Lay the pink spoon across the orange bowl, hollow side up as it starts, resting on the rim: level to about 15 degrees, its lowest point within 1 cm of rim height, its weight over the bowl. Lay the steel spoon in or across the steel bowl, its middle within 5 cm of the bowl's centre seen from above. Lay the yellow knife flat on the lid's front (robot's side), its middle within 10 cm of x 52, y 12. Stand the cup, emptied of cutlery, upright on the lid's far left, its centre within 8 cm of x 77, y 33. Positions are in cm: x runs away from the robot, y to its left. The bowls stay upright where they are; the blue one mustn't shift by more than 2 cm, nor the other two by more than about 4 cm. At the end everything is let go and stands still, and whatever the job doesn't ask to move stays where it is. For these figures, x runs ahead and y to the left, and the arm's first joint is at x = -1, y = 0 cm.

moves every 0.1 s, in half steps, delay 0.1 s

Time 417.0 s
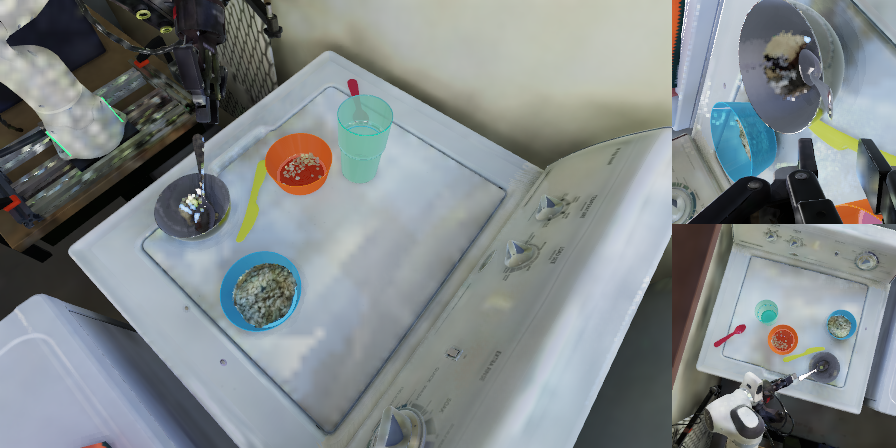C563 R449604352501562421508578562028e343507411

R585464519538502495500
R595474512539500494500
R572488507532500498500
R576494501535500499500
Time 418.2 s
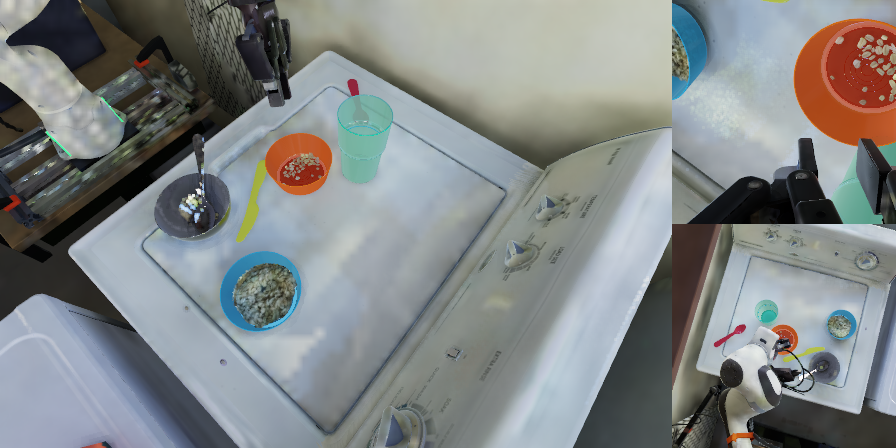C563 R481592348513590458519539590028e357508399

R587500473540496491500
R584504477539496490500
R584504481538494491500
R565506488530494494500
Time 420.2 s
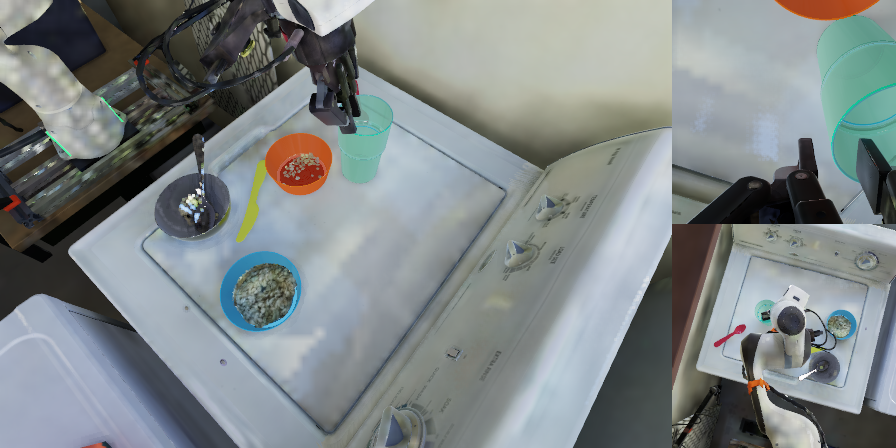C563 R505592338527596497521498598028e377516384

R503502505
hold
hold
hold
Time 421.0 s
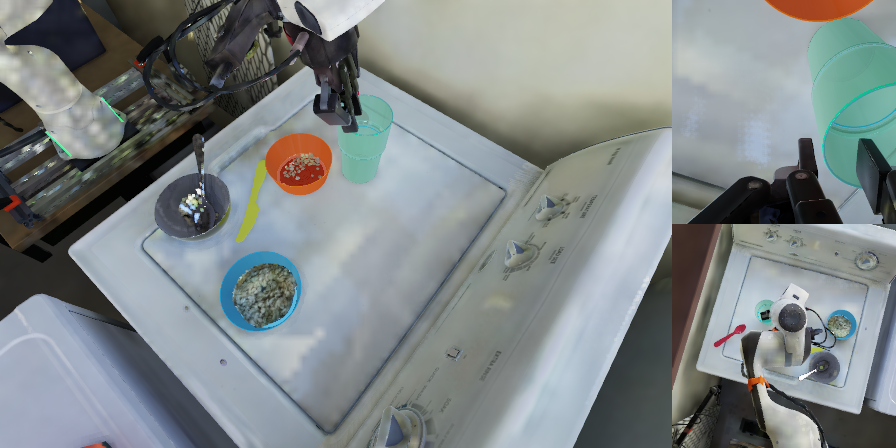C563 R506593339526597499519496598028e378516384

R509534500
R513544500
R517548498
R518542496
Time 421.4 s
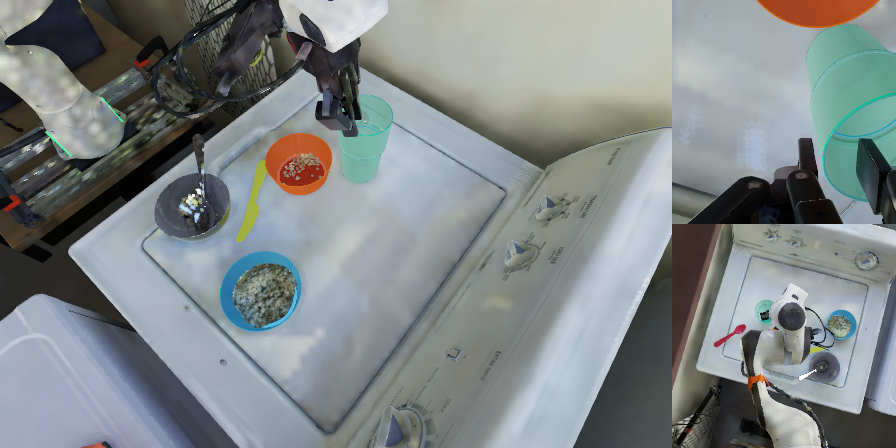C563 R506596340525597500519495598028e379517383

R517534494
R514526493
R513522494496502495500
R511520495496502495500
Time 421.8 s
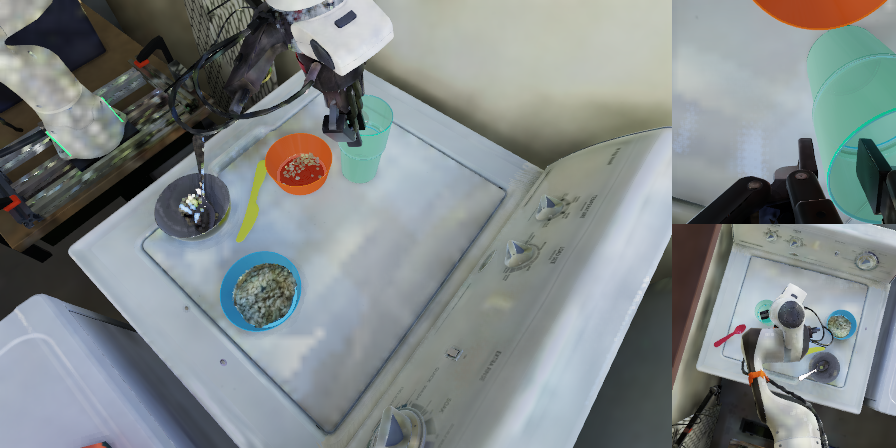C563 R508601340524597501519494598028e381519382

R511520495496502495500
R508520494494502496500
R508516494494502496500
R506512495495502498500
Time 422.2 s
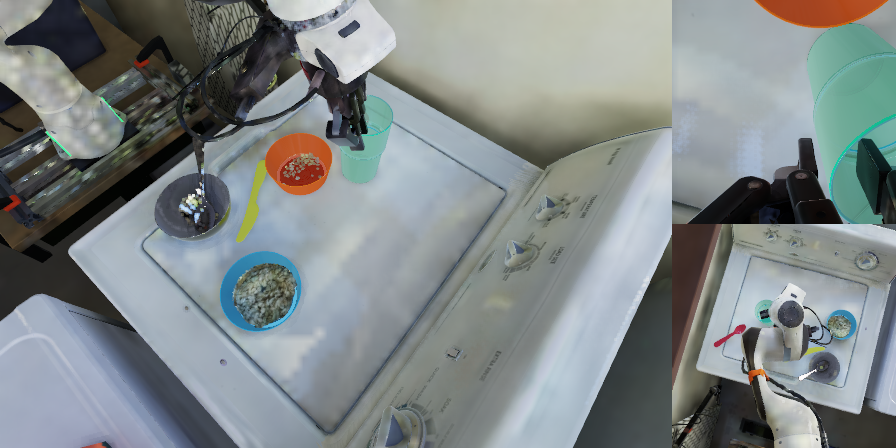C563 R509603340525597501519494598028e382519382

R504508494495502498500
R503506492494502496500
R503504492494502496500
R503504492494502496500
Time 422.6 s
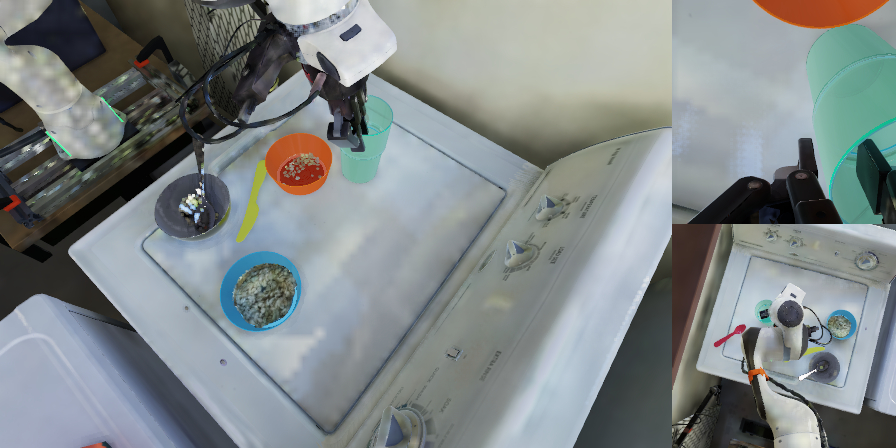C563 R509604340525597501519494598028e382519381

R501504493
R498504496
R496502497
hold
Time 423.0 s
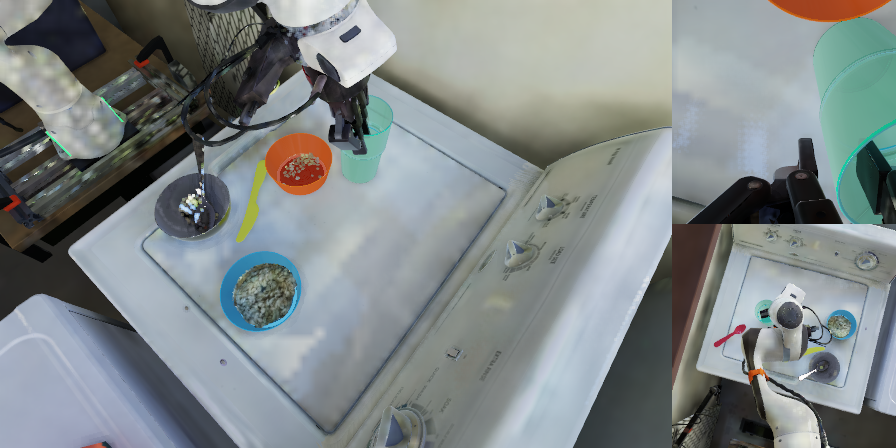C563 R510605339526597499519496598028e382519381

R496498502
R497496504
R497496504
R497496504
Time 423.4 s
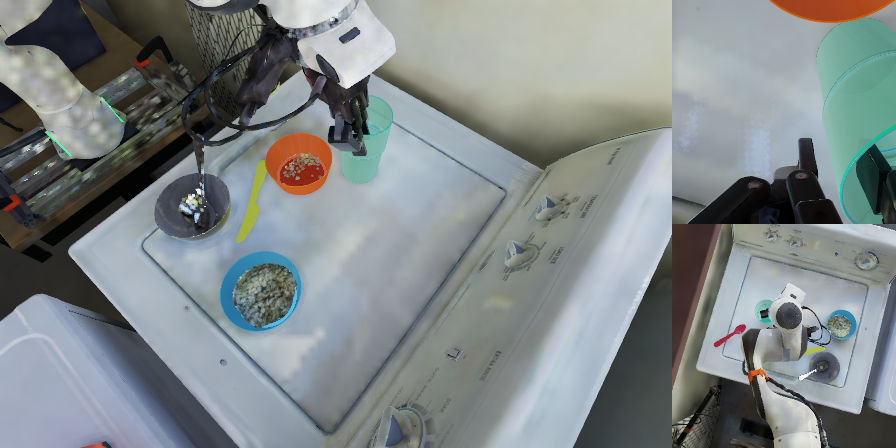C563 R510605339526597498519497598028e382519382

R496496502
hold
hold
hold
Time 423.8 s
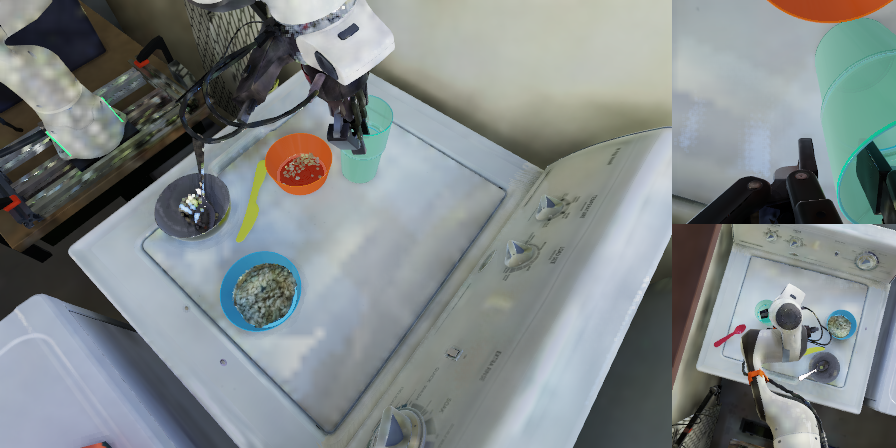C563 R509604339526596498519497598028e382519382

hold
hold
R500502500501500502472
R500500500501500502472
R500500500501500502475
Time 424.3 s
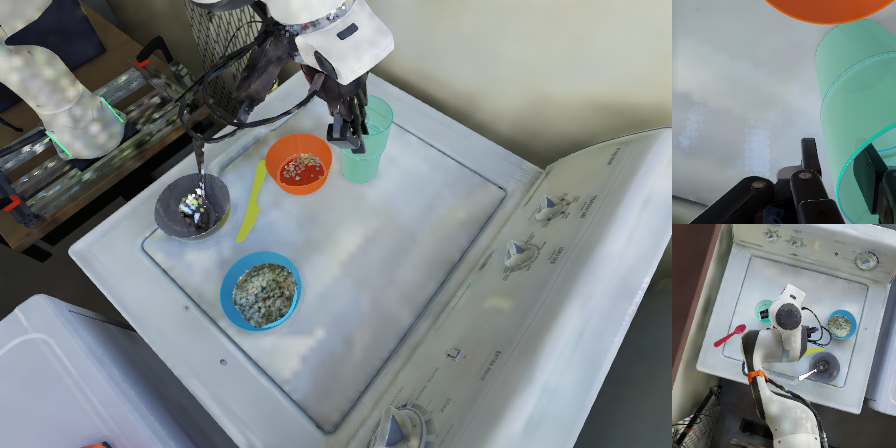C563 R509604339526596498519497598020e382519382

R500500500501500502485
R500500500501500502494
hold
hold
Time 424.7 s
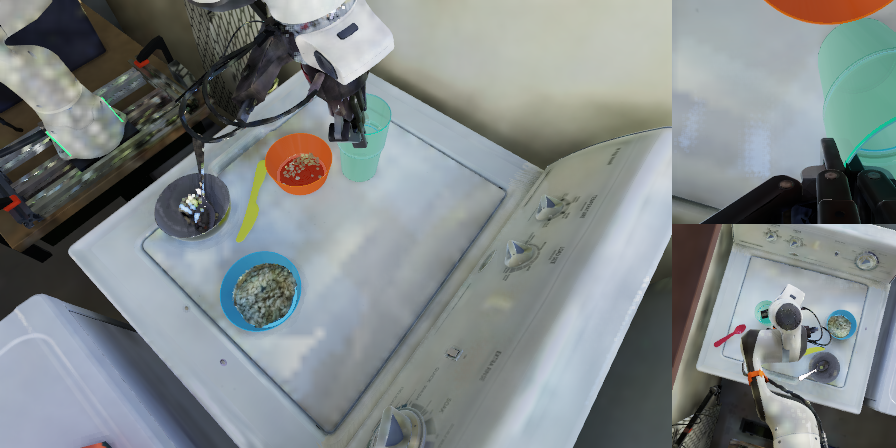C563 R509604339526597498519497598004e382519382

hold
hold
hold
hold
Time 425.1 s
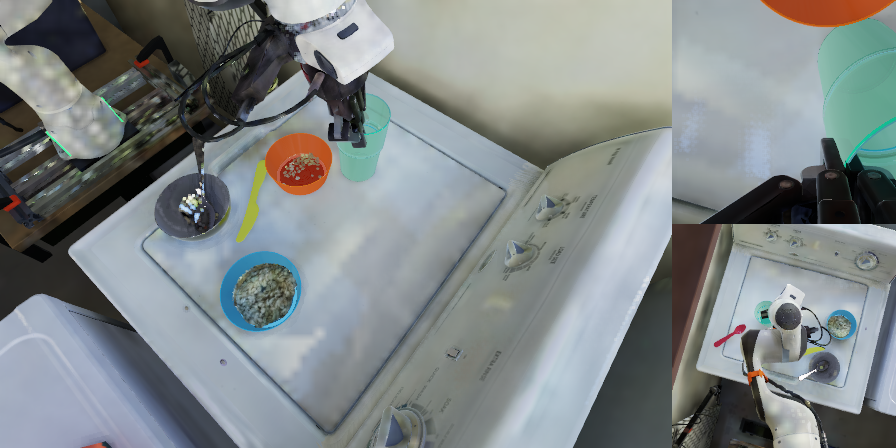C563 R509604339525597498519497598004e382519382

R504500498
R505460497
R505420497
R505426497
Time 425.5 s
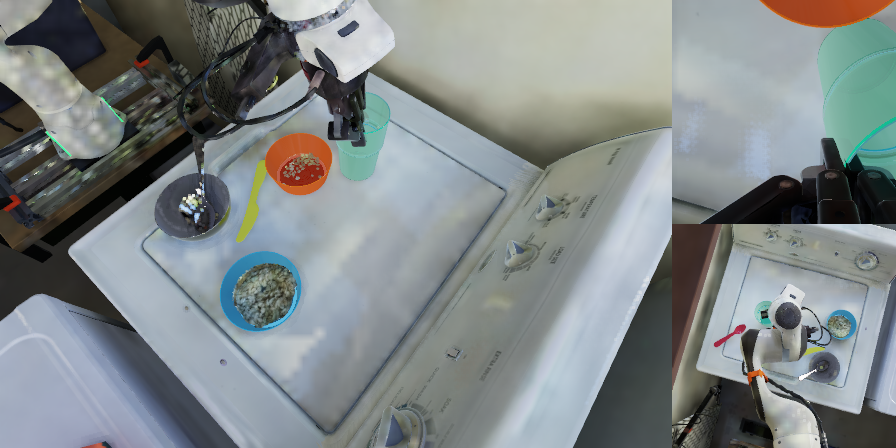C563 R509603339525597498519497598004e382519382

R502446499
R498476501
R496494502
hold
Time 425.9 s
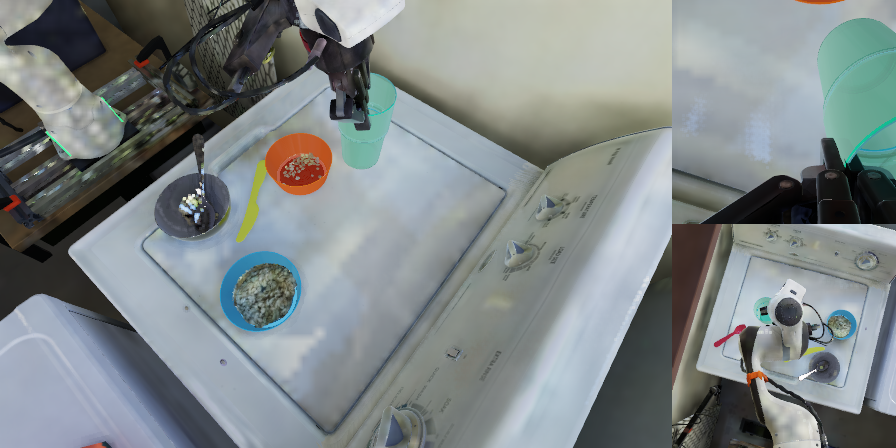C563 R510594339525597498520497598004e381519382

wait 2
R507502496499510498496
R516502492499520498496
R530504483499534498496
R545506478498542496496
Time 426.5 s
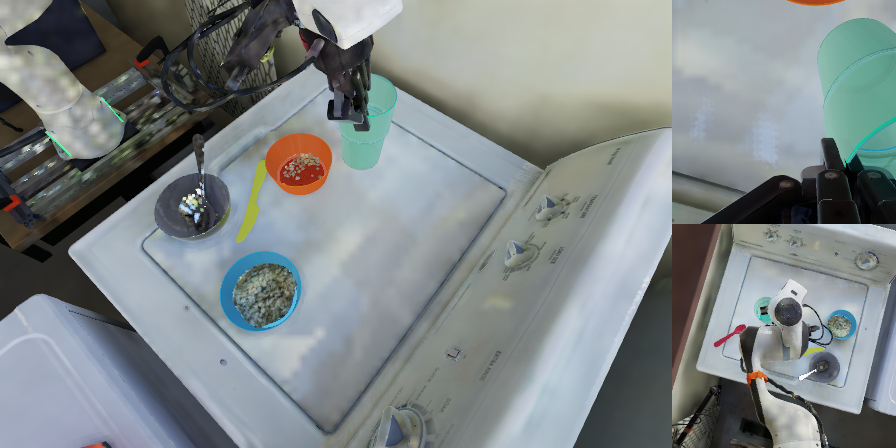C563 R509594338525597497526496597004e382519382

R559508476496548497496
R569510473496552497496
R572512469496554497496
R572512469497554499496
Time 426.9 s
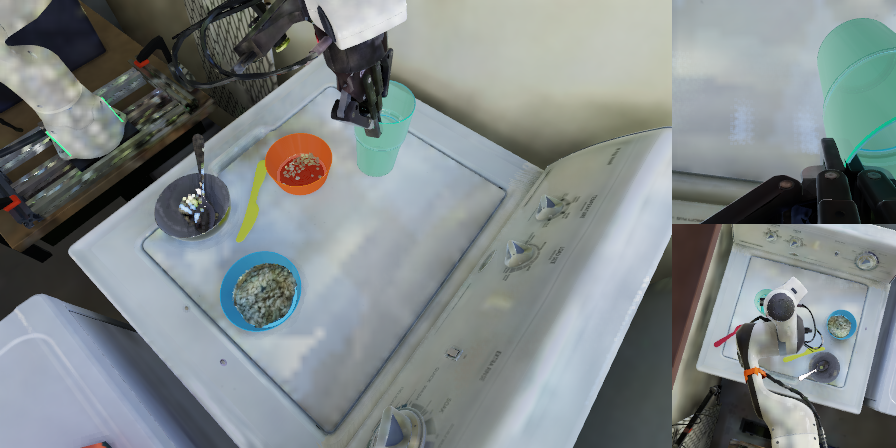C563 R514595335524597490548497588004e385521381

R567516469497552499496
R564518471496548500496
R552516479496534502496
R541522484496524502496
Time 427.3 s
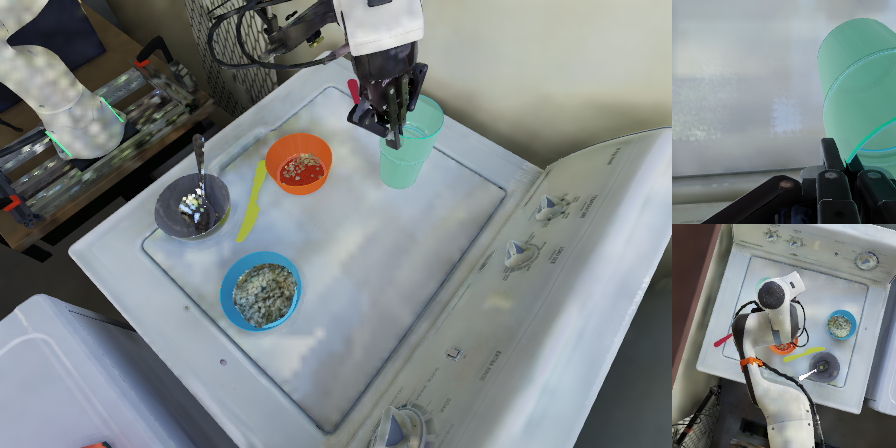C563 R521596332521596484569497572004e393527380

R532524489498514501496
R527526491496510500496
R522526494496508500496
R520524495496506500496
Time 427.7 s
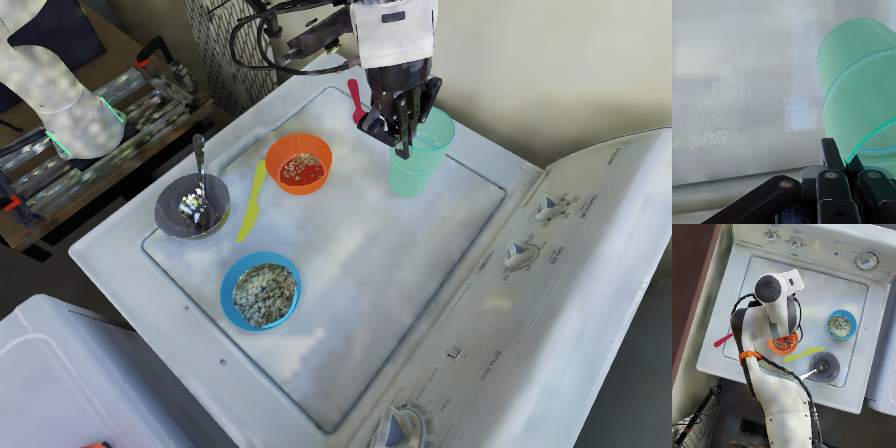C563 R524600330519597483575497566004e397531379

R521522497496506500496
R521522497496506500496
R521520497496504500496
R519516497
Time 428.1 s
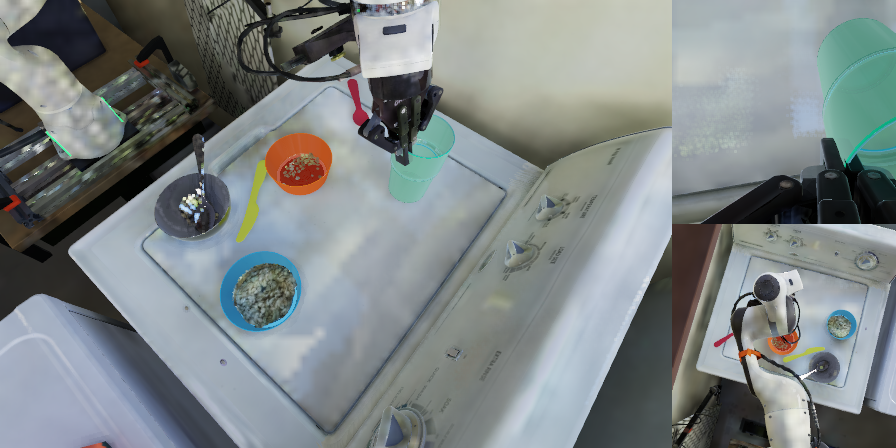C563 R524602330518597482578497563004e398532379

R519510497
R517506498
R517504498
R515504499
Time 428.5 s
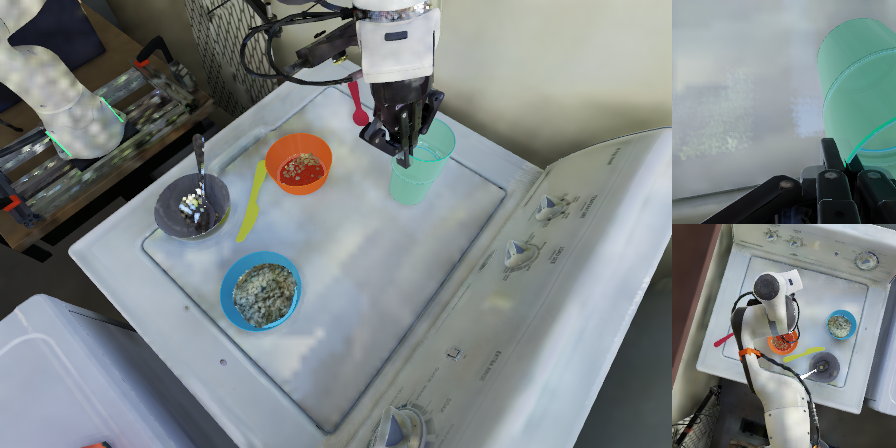C563 R525603329518597482578497562004e399533379

R515504499
R514506502
R512504501
R508502498
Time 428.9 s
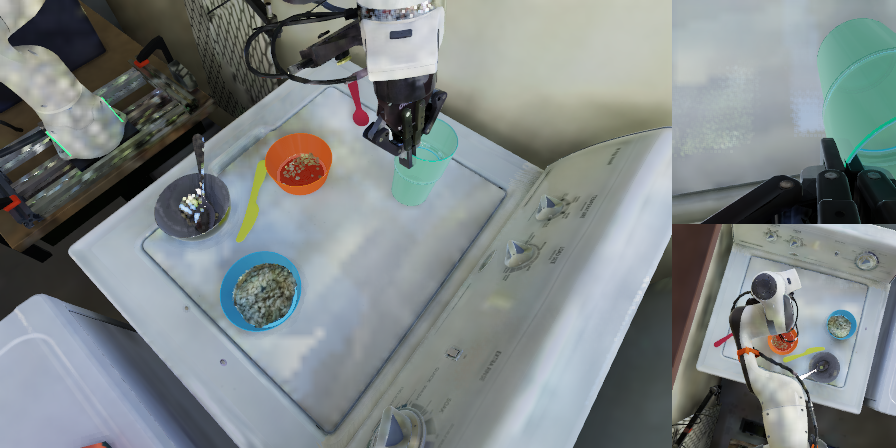C563 R526604330518596480578499563004e400534380

R503500496
R500498496
hold
hold
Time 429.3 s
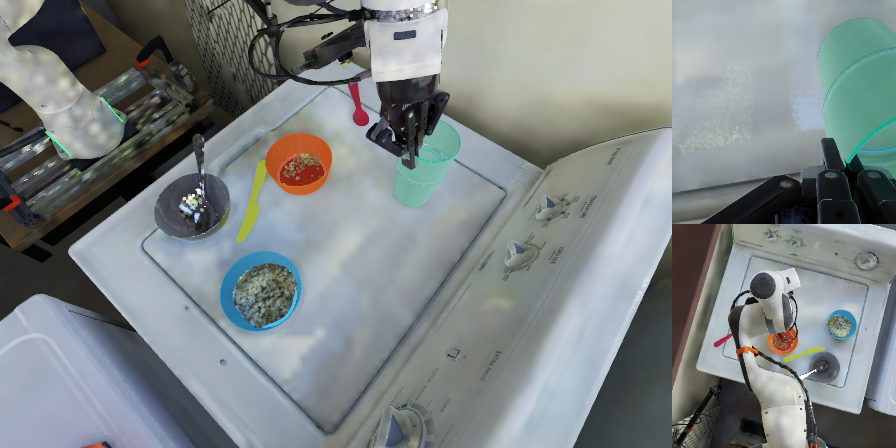C563 R527604329518596480578499563004e401535380

hold
hold
R498500501502500499528
R498500501502500499528
R498500501502500499526
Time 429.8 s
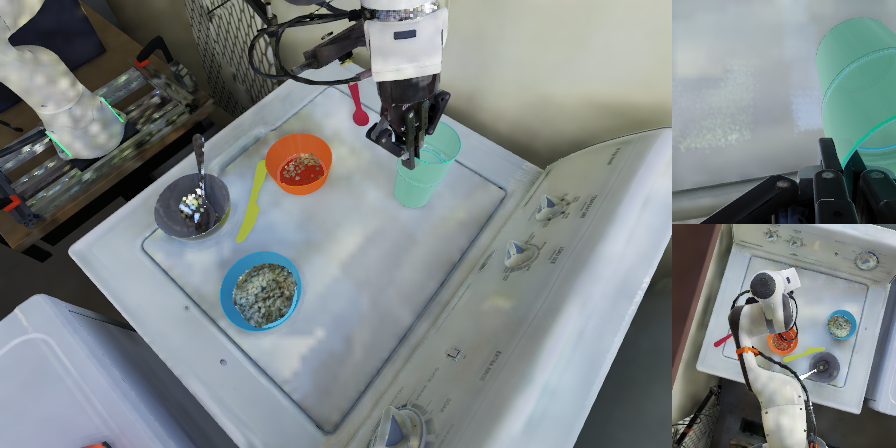C563 R527604329518596480578499563011e401535380

R498500501502500499517
R498502501502500499508
hold
R497502504
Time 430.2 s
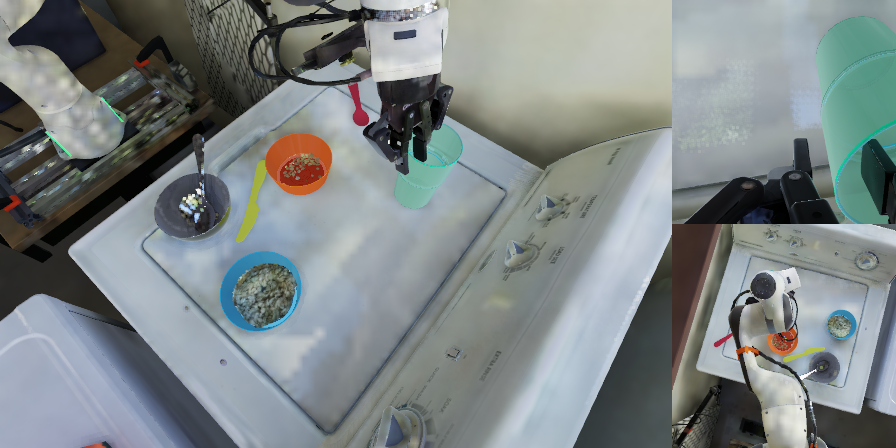C563 R527604329518596480578499563033e401535380

R498502505
R498502505
R498502505
R498502505
R497500504
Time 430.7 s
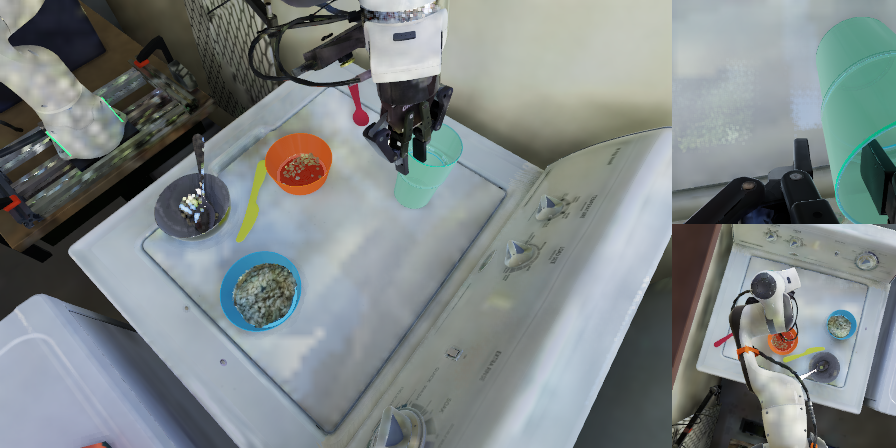C563 R527604329518596480578498563032e401535380

R493472508500500500510
R486442513500500500510
R482420531503504501508
R476412547507506505500
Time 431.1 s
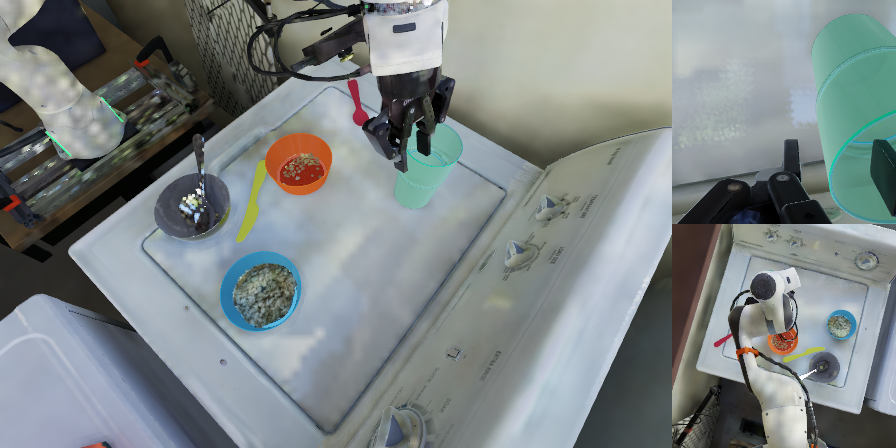C563 R527601330520596480578497563043e400534380

R472438571512512510500
R474466588517516512500
R482490578514516511500
R482512578514518511500
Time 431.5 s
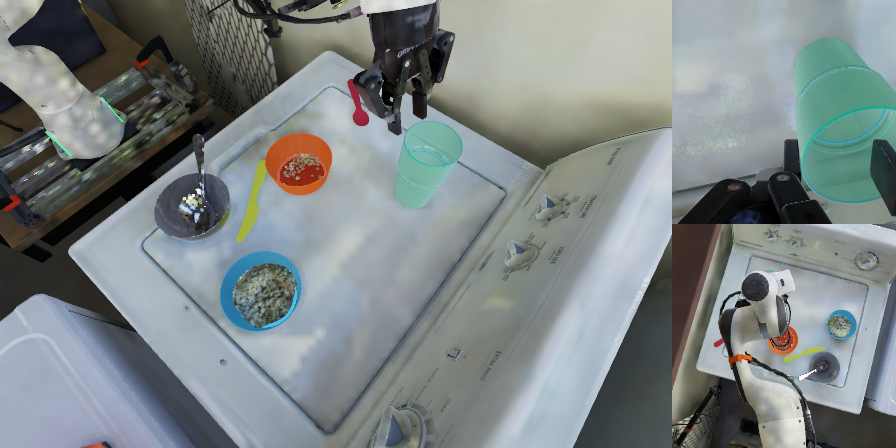C563 R524591339517597484581496559043e397530383

R479526579517518512500
R474534588520520513500
R475526568514516511500
R472524571514516511500
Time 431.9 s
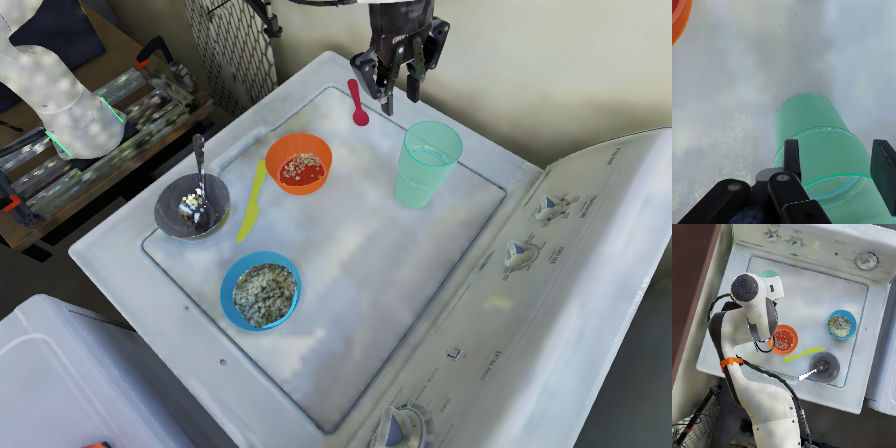C563 R523595350513599490585494552043e398529385

R468524576515518513500
R465528588518522514500
R471520568514516511500
R469526569514518511500
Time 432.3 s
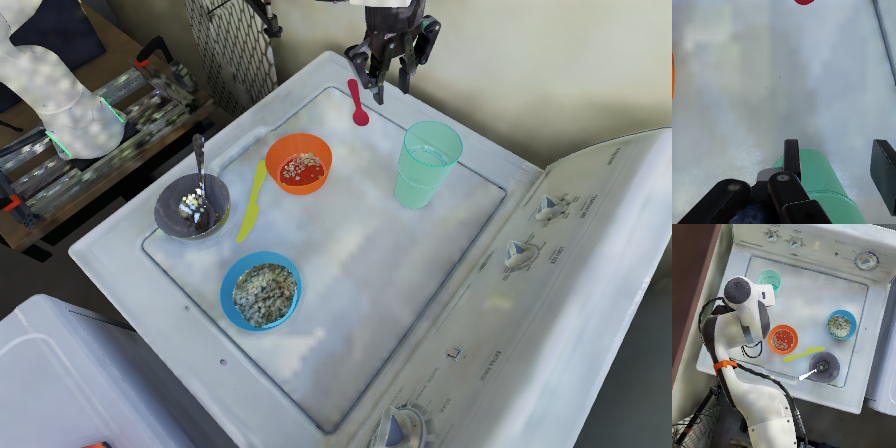C563 R521600361508600496589494545043e397529387

R467534569517520512500
R464542577520522513500
R463550580522524514500
R463556580522524514500
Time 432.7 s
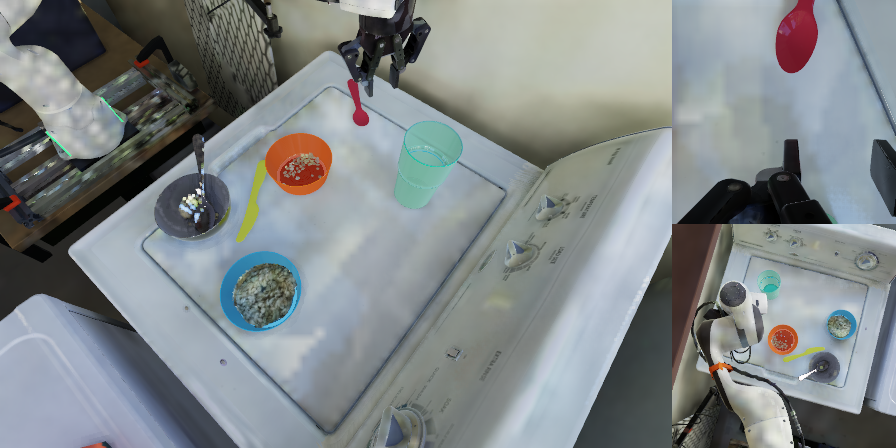C563 R518606371504600504593495536043e397528388

R466558577522526514500
R475540554516520510500
R482544549512518507500
R484550550514518506500
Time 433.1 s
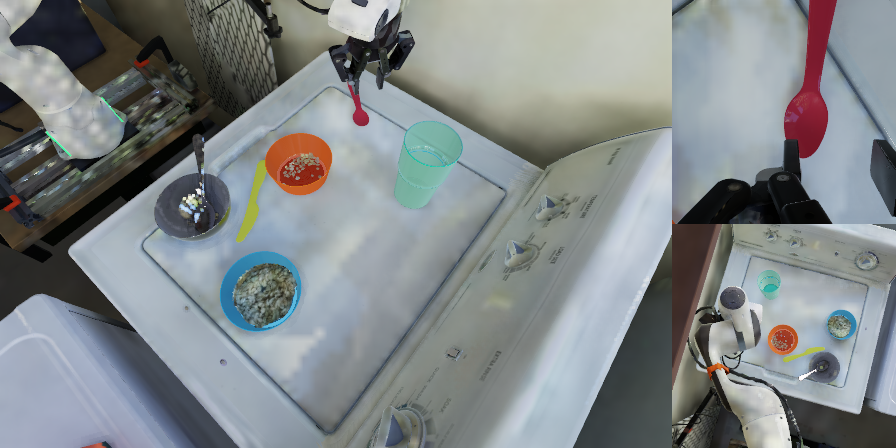C563 R513614381498599514597498526043e397528388

R485558552514520506500
R489548541512516505500
R493546532508512503500
R500542527505508502500
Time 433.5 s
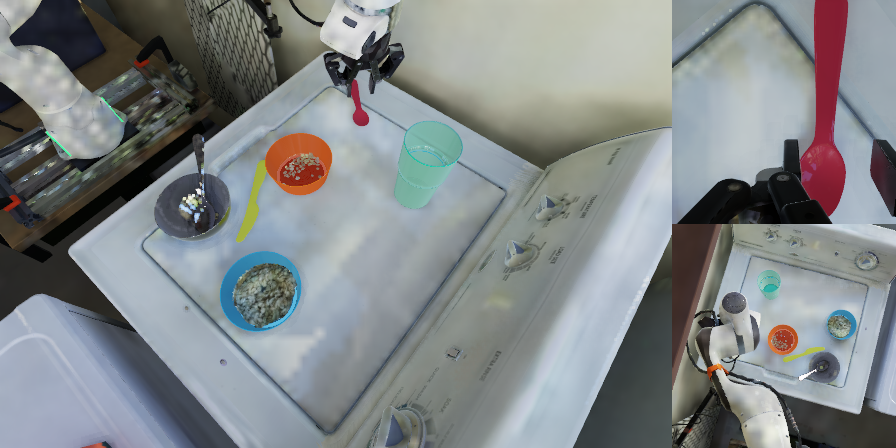C563 R510622387497598520598500519043e397528389

R502540523504508500500
R503536521504506500500
R506532517503506501500
R508526516
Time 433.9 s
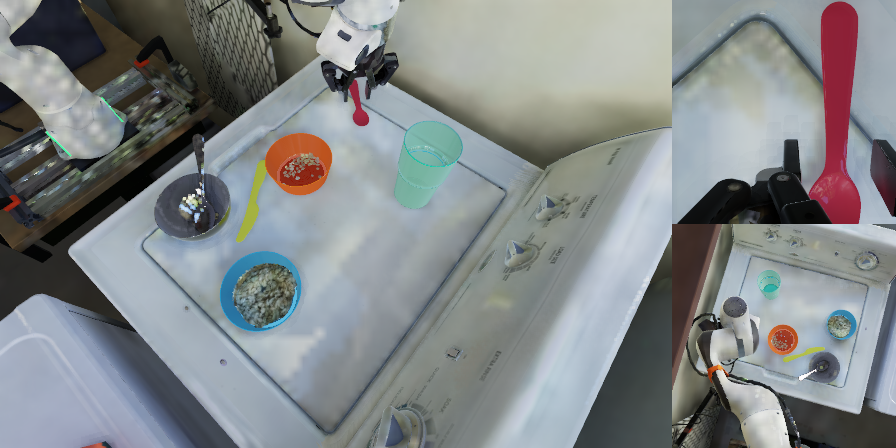C563 R509628390496597522599500516043e397528389

R510522515
R510520515503504501500
R511520514
R511520513
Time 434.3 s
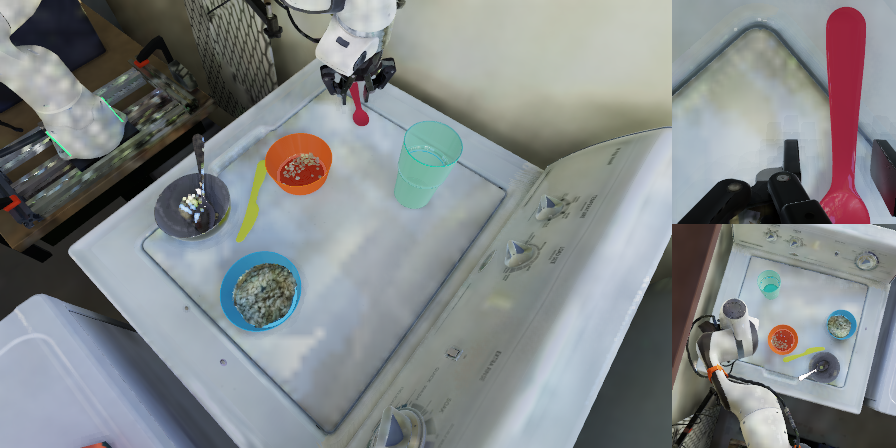C563 R508631391496597523599500516043e398529389

R512516510
R512512510
R512506507
R512504507
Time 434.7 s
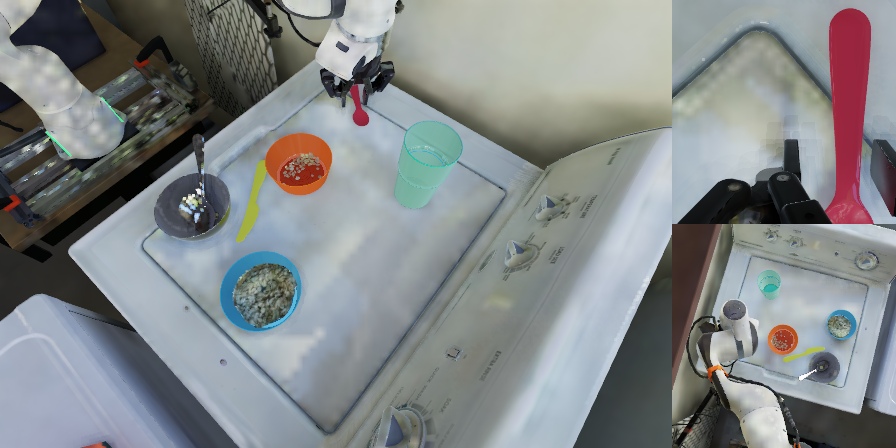C563 R508633391496597523599501516043e398529389

R512502507
R512502507
R512502505
R510502502
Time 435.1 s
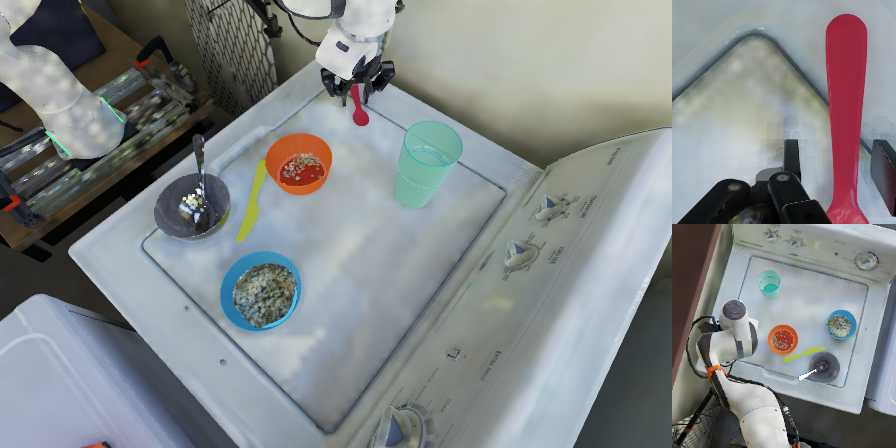C563 R509633392496597524599500515043e398529389

R510502497
R507500496
R505500496
hold
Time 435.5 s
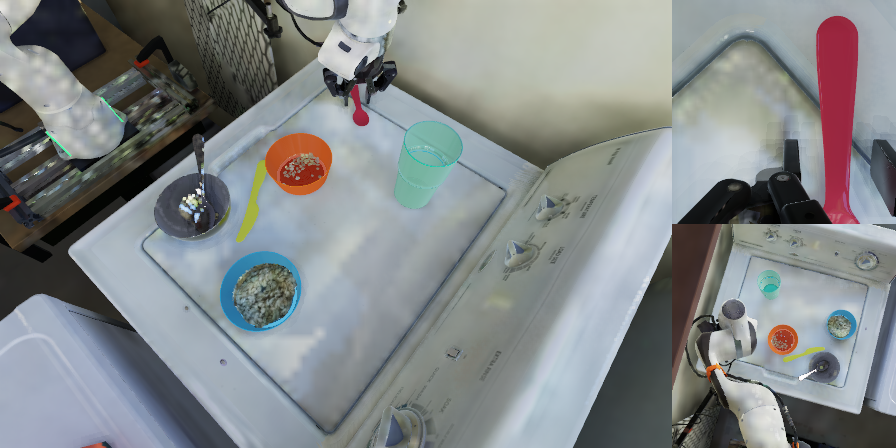C563 R510634393497597524599500514043e399530389

hold
hold
hold
R496498502
R496498502
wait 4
R496500500501500502487
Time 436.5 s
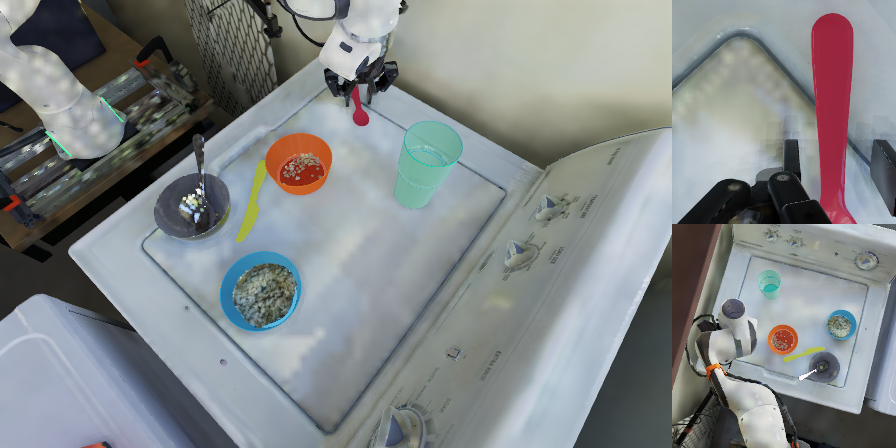C563 R510634393497597523599500514043e399530389

R496502500501500502487
R496502500502500499461
R497502499502500499470
R499502498500500500471
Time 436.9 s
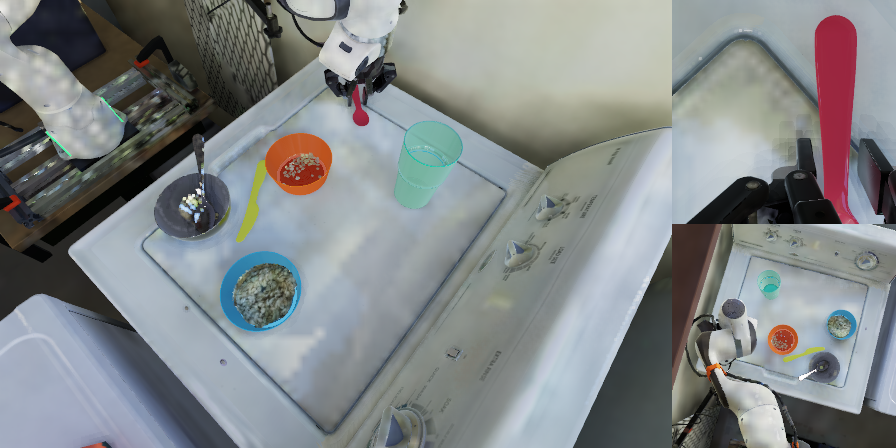C563 R510634393496597524599500514025e399530389

R498502496500500500480
R498502496500500500484
R496502497500500500484
R497502499500500500484
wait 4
R497468499
R497436499
R497404499
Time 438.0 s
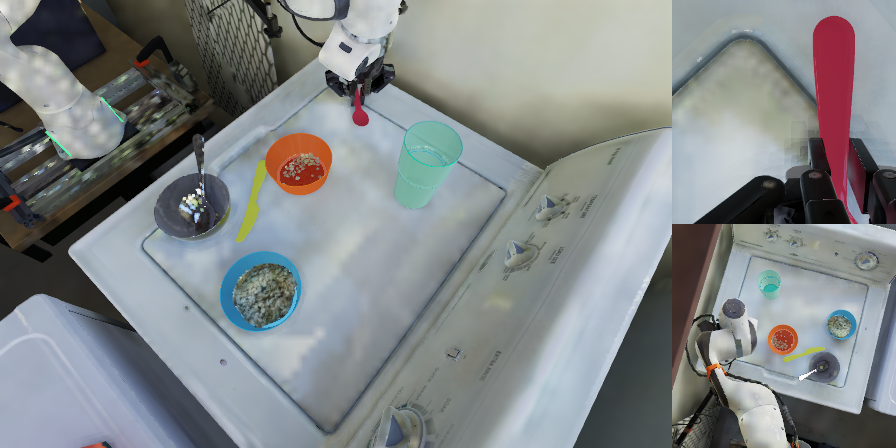C563 R510633393496597524599501514017e399530389

R500382500
R500406500
R501440502
R499472503
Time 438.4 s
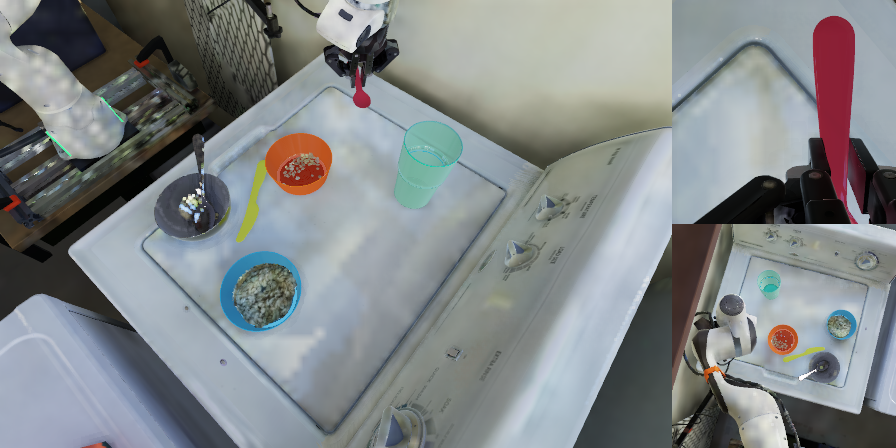C563 R510620392496597524599500515017e396527390

R501490502
R502494504
R504494503
R504494503
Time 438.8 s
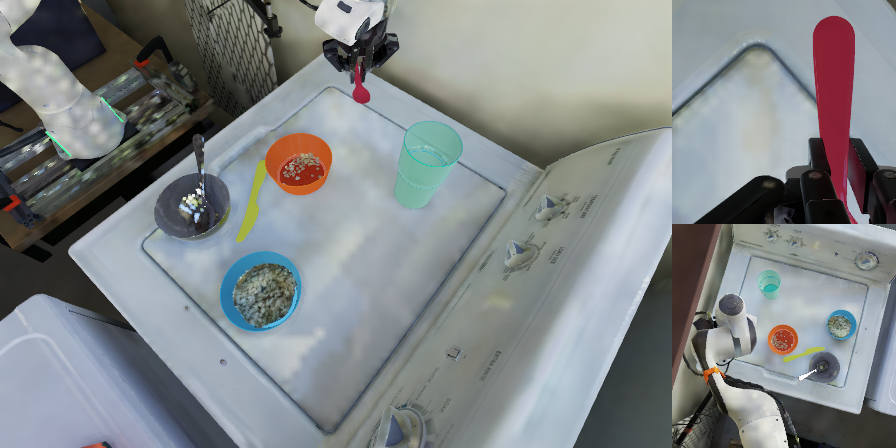C563 R509618392496597524599500514017e395526390

R504494503
R504496503
R503498501
hold
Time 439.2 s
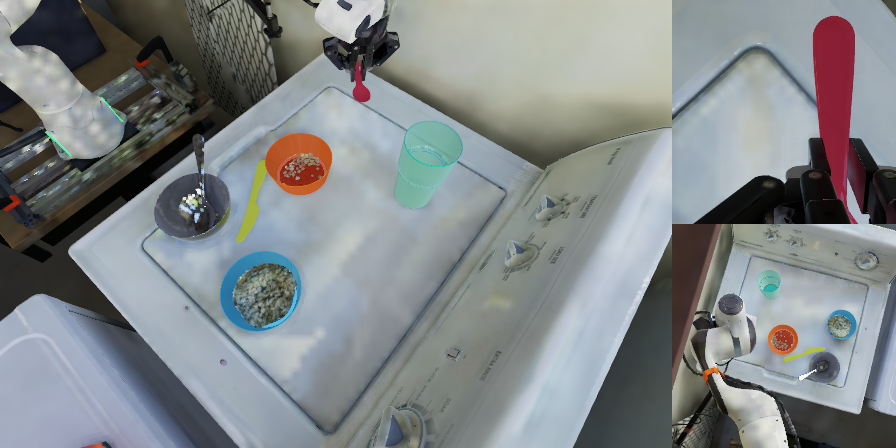C563 R509617392496597524599500514017e395526390

hold
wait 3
R489498477
R477492453
R463486429502498499490
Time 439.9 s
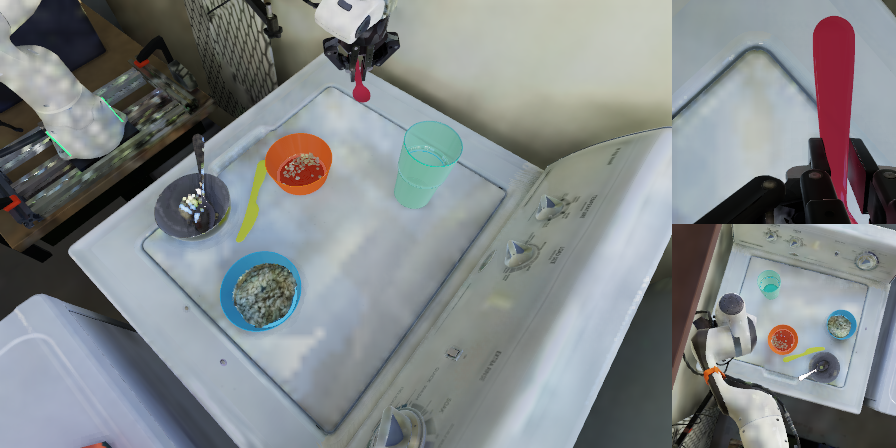C563 R509617391496597524599501513017e395526389

R452482416
R443478414
R438476419
R434476423502496499490
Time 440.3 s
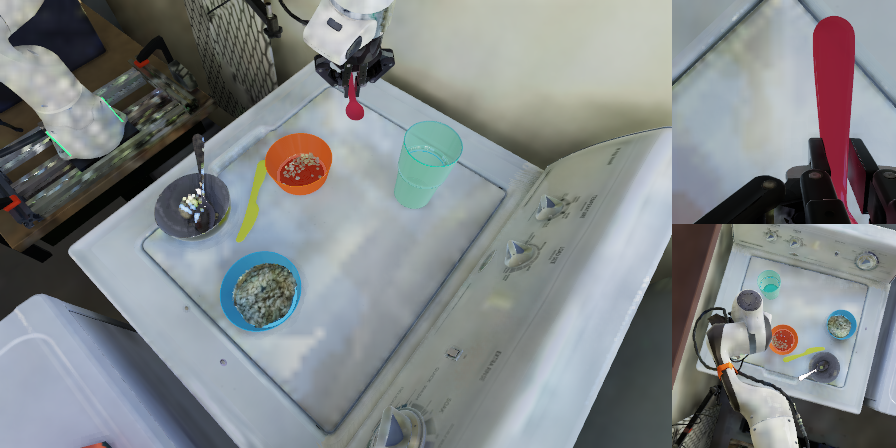C563 R505616379496597525599501512017e393525386

R433478426
R433480426
R433482426504496498490
R434484430505496497490
